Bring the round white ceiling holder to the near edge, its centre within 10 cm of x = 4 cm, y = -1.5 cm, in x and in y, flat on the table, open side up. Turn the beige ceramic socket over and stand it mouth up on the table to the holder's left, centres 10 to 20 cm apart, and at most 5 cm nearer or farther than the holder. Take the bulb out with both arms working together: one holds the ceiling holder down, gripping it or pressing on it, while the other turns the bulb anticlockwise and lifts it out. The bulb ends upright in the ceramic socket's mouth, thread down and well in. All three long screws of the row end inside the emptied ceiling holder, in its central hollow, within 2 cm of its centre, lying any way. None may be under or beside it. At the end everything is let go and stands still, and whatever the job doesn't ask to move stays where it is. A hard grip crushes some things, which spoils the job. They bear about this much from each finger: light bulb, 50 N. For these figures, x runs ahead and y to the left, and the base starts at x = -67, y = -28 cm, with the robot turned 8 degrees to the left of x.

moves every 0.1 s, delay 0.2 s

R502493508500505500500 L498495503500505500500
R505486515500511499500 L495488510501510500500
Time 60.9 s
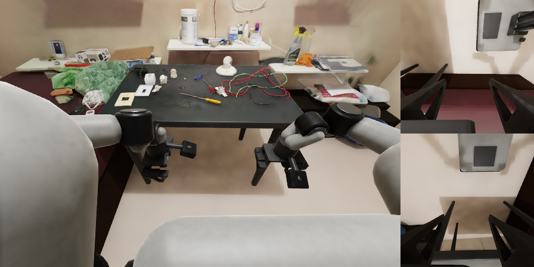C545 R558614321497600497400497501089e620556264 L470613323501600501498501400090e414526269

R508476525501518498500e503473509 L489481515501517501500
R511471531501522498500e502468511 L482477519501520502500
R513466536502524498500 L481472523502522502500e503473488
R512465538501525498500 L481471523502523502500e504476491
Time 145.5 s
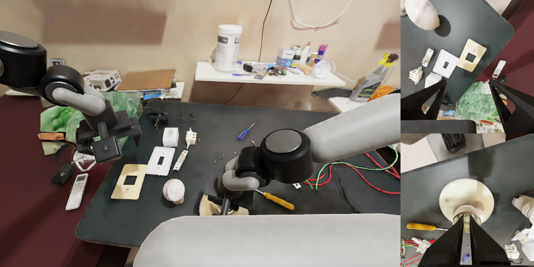C545 R515608292501600500406501534011e593511287 L445585318500600499409499458088e422498246

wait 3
R500488500
R500475500
R497474515500498501500
R494480529500496503500
R492492545500496504500e496498505
R491500550500496504500e493505513
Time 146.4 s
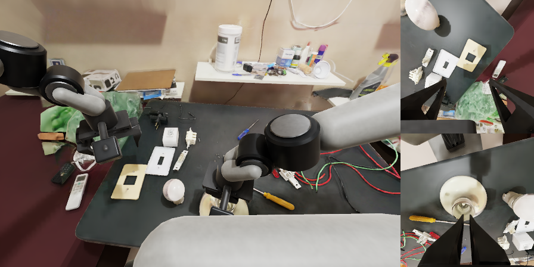C545 R513600295498600501405498530011e594508285 L445585318500600499409499458088e422498246

R486502554500494505500
R482501551500493507500
R485504550500494506500
R485504550500493506500
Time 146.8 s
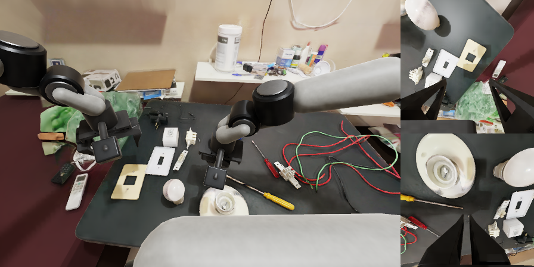C545 R510598317493600503403492524011e591510289 L445585318500600499409499458088e422498246

R483503551500493506500
R483503551500493506500e485532523
R483504548500493506500e482534522
R486508545499494506500
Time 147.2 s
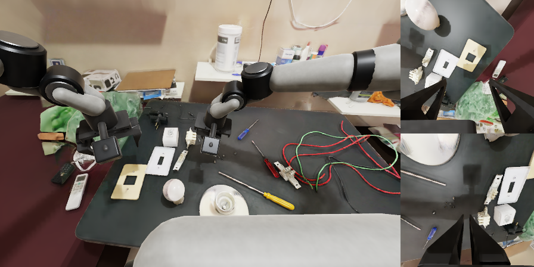C545 R504598339485599504402484515011e586518297 L445585318500600499409499458088e422498246

R489517533499495504500
R490523524499496503500
R492527510498497502500
R492528502498498502500
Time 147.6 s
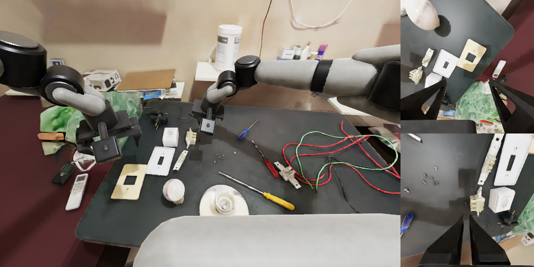C545 R500602357479598504403479508011e578529305 L445585318500600499409499458088e422498246

R497518499
R499507498
hold
hold
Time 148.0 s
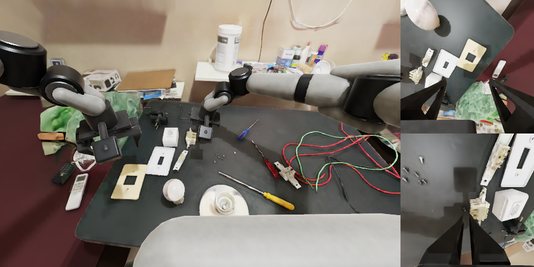C545 R498610359478597502403477506011e574535307 L445585318500600499409499458088e422498246

hold
R499501500
R499503500
R500505501500500499500
R500506500
R500507499
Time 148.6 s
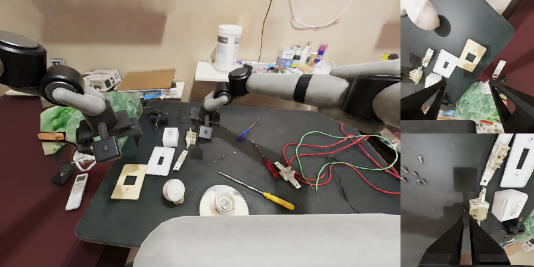C545 R498610359477597502403477506011e574535307 L445585318500600499409499458088e422498246

R501506499
R501506500499500498500
R500507500
R499507499
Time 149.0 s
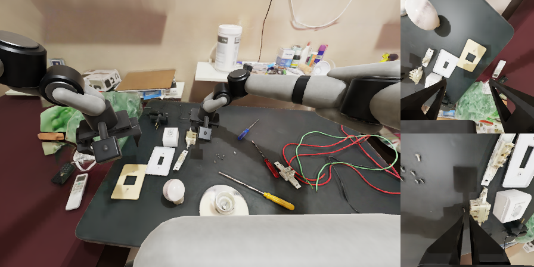C545 R498612359478598502403478506011e573536307 L445585318500600499409499458088e422498246

R501508498500500498500
R502507499
R501506499
R501508498499500498500
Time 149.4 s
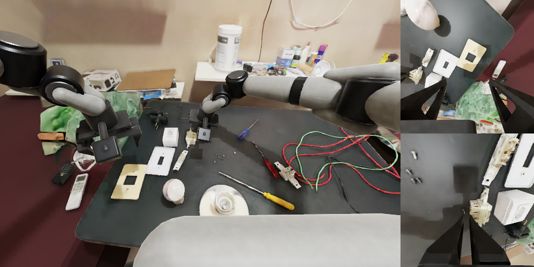C545 R498613360479598502402479505011e572537308 L445585318500600499409499458088e422498246

R501509499499500497500
R501508499499500497500
R501508498
R502508498499500497500
